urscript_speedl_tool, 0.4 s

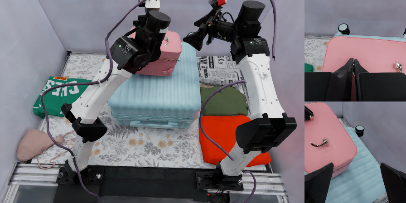R 152 414 558, -83 11 54, 53 -15 84, 86. L -19 413 530, -9 23 97, 100 4 8, 4. Camera 847, 1 86 51, 100 -1 0

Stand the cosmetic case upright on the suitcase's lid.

speedl(in_tool([0.000, 0.000, 0.000, 0.00, 0.00, 0.00]), a=5) # right
rq_move(9) # right
speedl(in_tool([-0.001, 0.001, 0.002, 0.00, 0.00, 0.00]), a=5) # left
rq_move(255) # left
